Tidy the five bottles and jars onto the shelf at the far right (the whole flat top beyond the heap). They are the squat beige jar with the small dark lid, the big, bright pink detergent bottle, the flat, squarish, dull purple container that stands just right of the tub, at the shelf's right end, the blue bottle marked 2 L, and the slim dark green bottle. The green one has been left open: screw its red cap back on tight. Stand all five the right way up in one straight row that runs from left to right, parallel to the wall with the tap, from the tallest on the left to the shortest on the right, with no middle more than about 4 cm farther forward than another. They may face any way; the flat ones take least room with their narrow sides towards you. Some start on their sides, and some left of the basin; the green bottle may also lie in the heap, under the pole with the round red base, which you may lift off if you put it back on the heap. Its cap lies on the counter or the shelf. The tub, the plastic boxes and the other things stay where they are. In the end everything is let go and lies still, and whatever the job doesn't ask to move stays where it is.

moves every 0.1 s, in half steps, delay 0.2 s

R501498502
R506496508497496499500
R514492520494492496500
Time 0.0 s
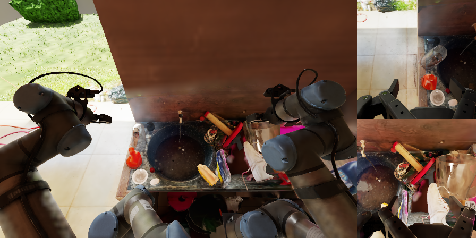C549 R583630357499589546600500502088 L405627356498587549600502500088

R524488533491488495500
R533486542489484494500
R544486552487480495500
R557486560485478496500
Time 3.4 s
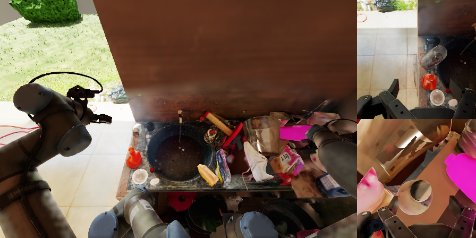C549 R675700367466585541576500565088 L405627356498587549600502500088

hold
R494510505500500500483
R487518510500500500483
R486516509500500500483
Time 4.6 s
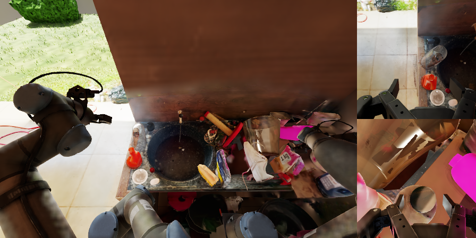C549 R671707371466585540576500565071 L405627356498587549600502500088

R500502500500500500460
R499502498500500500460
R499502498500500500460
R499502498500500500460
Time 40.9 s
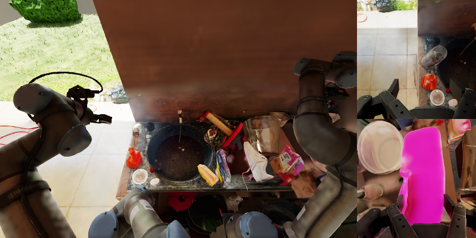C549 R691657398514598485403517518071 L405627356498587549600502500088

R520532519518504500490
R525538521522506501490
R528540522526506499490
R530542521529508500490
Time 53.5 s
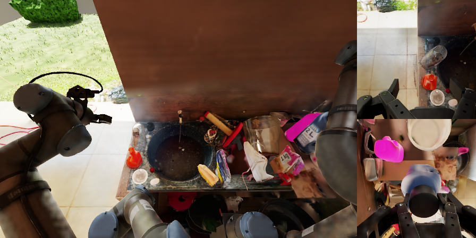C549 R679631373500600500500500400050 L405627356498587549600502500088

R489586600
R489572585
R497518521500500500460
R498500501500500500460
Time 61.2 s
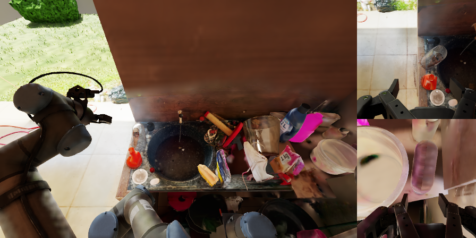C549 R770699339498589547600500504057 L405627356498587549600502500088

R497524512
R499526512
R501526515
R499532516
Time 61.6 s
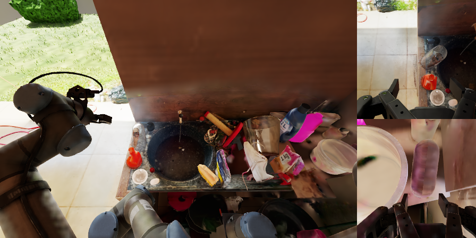C549 R770702342499588547600500503057 L405627356498587549600502500088

R498520510
R500522509
R498524510
R500522509
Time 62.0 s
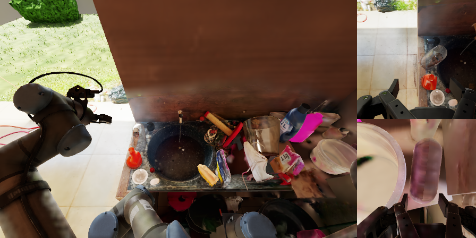C549 R770707344499588547600500503057 L405627356498587549600502500088

R498512505
R501506502
R501502502501500502460
R500502500501500502460
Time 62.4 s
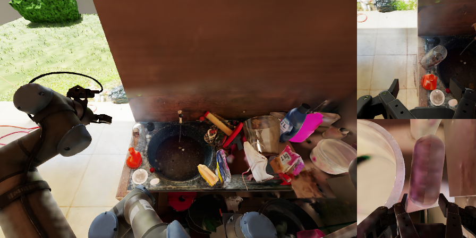C549 R770710345499588547600500503057 L405627356498587549600502500088

R500500500500500500460
R501500497500500500460
R499500498500500500460
R499500498500500500460
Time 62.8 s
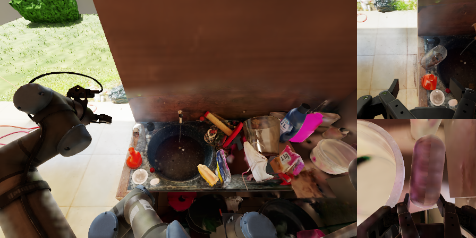C549 R770710346499588547600500503050 L405627356498587549600502500088

hold
hold
hold
hold
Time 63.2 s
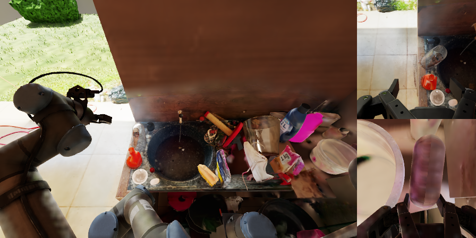C549 R770710346499588547600500503049 L405627356498587549600502500088

R503486496
R507472497
R512444497
R514422498
R510394511507496486490
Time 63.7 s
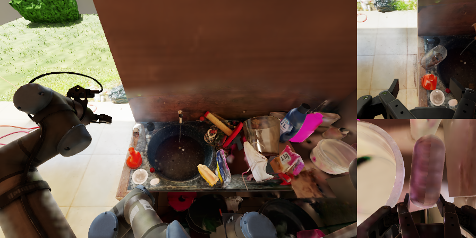C549 R770708345498588547600500503049 L405627356498587549600502500088

R506374528512492470490
R502366547516488459490
R501370559516488459490
R501416539510492473490
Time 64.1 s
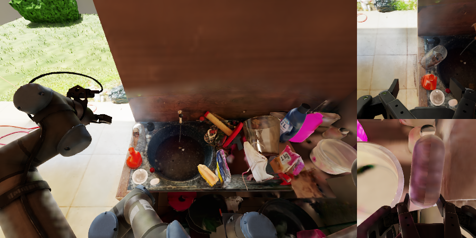C549 R772690348507586550599489505049 L405627356498587549600502500088

R500460518504498489490
R500494500
R498494501
R499494503
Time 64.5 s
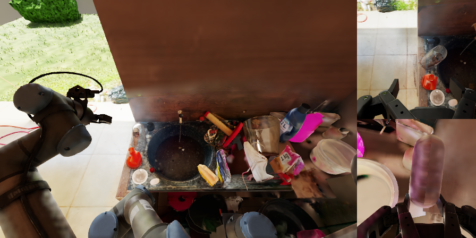C549 R772677354517582555596475509049 L405627356498587549600502500088

R501494502
R500494500
R500494500
hold
hold
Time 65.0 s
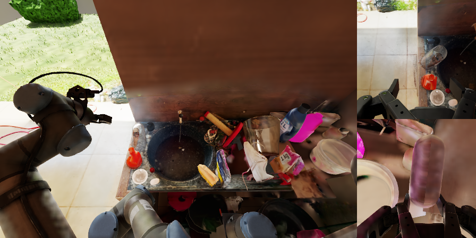C549 R772677354516582555596475508049 L405627356498587549600502500088

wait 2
R476520549498498510490
R420564655489494529490
R362604743481492544490
R394584678485494534490
R421558614488496521490
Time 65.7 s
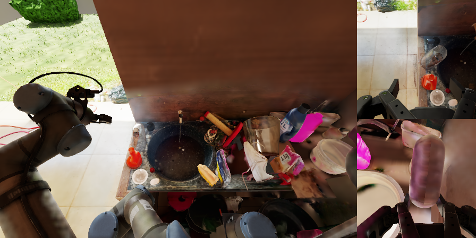C549 R767679363511583554598481510049 L405627356498587549600502500088

R470524540495498509490
R476520533496500506490
R500508500
R502506499
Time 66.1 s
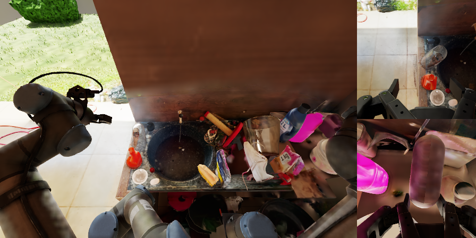C549 R750691391493588547599500514049 L405627356498587549600502500088

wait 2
R503514501
R501526502
R501536502
R498536501
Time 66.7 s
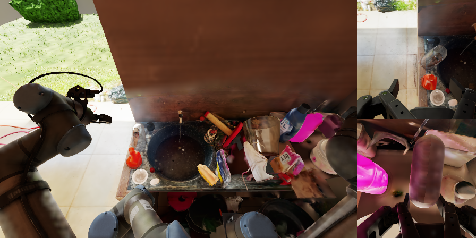C549 R750692391494588547599500513049 L405627356498587549600502500088

R498536501
R498538501
R499540503
R499534503
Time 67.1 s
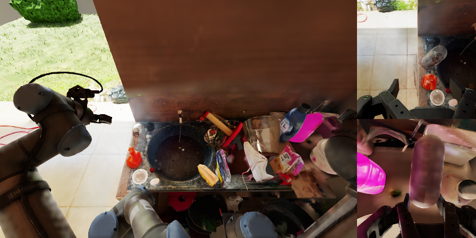C549 R750698391494588547599500513049 L405627356498587549600502500088

R499536503
R499538503
R499540503
R497534504
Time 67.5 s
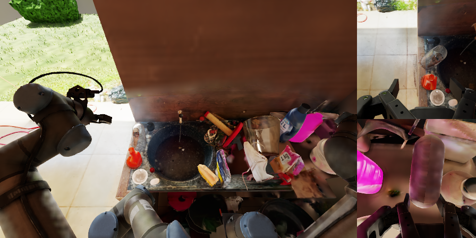C549 R750703392494588547599500513049 L405627356498587549600502500088

R496526502
R496518502
R498512501498500501514
R498508501498500501511
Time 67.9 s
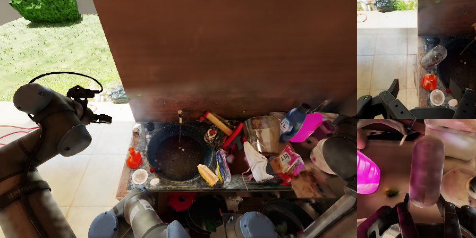C549 R750708392494588547599500513049 L405627356498587549600502500088

R498506501498500501511
R498504501500500500508
R498504501
R498504501
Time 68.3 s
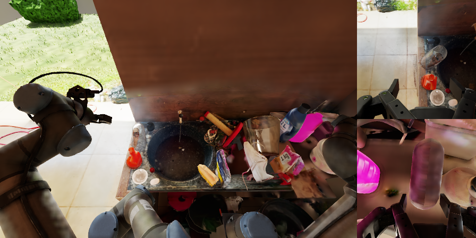C549 R750709392494588546599500513060 L405627356498587549600502500088

hold
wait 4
R502480490
R503460479
R506440471
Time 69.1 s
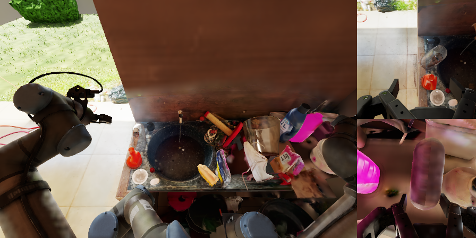C549 R750709392494588547599500513060 L405627356498587549600502500088

R508434470
R482414480503514501500
R456394490504528505500
R428384498503540507486
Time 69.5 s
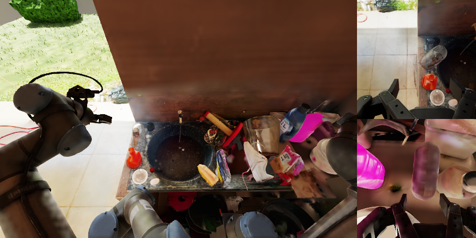C549 R750700387493588546599501513060 L405627356498587549600502500088

R419394501503540507486
R411400500503540507486
R411398500505540506500
R411398500505540506500
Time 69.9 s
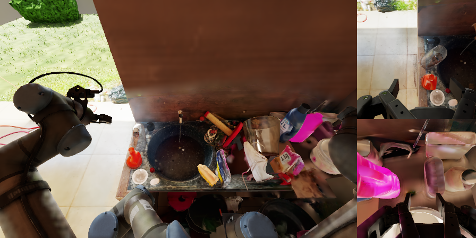C549 R737682387501587549599505489047 L405627356498587549600502500088

R413400499505540506500
R411400500505540506500
R411398500505540506500
R411398500503540507500
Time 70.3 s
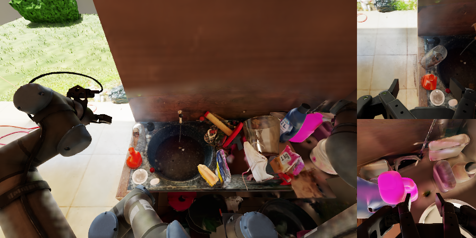C549 R721664387509586550593511465047 L405627356498587549600502500088

R413400499503540507500
R444436498503524505500
R475472498503510501500
hold
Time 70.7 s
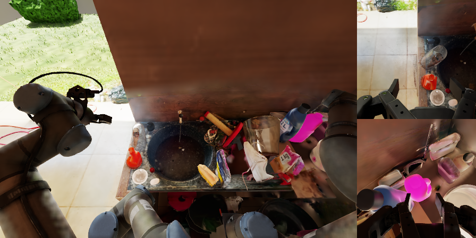C549 R705647387517586549581516444046 L405627356498587549600502500088

hold
hold
hold
hold
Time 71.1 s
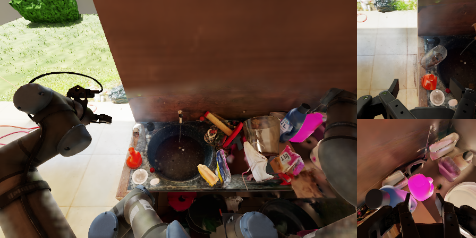C549 R703645387518585549580516442046 L405627356498587549600502500088

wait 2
R476502505499500503500
R407510519496498511500
R314524532490498522500
R234540527485498529500
R192552503480498532500
R293538491485498520500
